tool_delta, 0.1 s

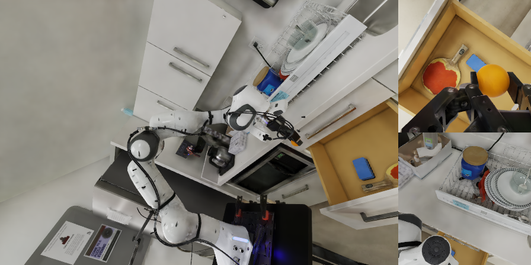R -44 504 653, -21 98 -3, -11 1 99, 40. Camera 542, -29 15 94, 46 89 0

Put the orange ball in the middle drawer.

R495482595489506532499
